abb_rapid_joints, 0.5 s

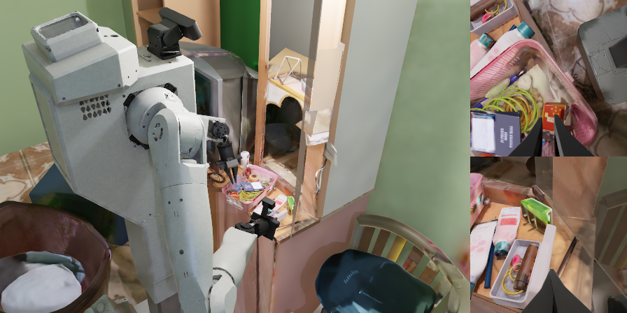R joints 26 -44 29 115 -29 1 -23, 391 -178 64, 90 25 -36, 27 -96 0, 0. L joints 16 46 -49 -117 -22 26 68, 372 55 111, -3 -45 -89, -93 35 -14, 10. Camera -426 -1042 1155, 49 67 -56, 81 -59 0
T_ROB_R: MoveAbsJ [26.0,-43.6,28.7,115.0,-29.2,0.8,-23.0], vmax, fine, tool0;
T_ROB_R: g_MoveTo 0.0;
T_ROB_L: MoveAbsJ [16.1,45.5,-49.2,-117.3,-21.7,26.2,68.4], vmax, fine, tool0;
T_ROB_L: g_MoveTo 10.3;

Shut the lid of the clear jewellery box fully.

T_ROB_R: MoveAbsJ [25.3,-39.3,31.2,114.4,-25.3,-1.0,-24.2], vmax, fine, tool0;
T_ROB_R: g_MoveTo 0.4;
T_ROB_L: g_MoveTo 9.5;
